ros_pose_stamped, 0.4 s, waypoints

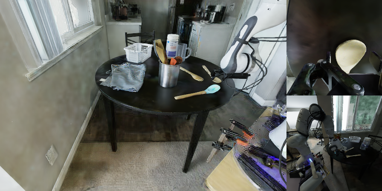R 458 -315 18, 37 -28 -88, 61 79 0, 76. Camera 79 650 462, 65 -51 -56, -61 -79 2
pose: {position: {x: 0.4576, y: -0.3154, z: 0.0175}, orientation: {x: 0.312, y: 0.919, z: -0.075, w: 0.229}}
gripper: {position: 0.0756}

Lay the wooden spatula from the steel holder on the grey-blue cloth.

pose: {position: {x: 0.4797, y: -0.2976, z: 0.1211}, orientation: {x: 0.342, y: 0.913, z: -0.052, w: 0.217}}
gripper: {position: 0.0748}
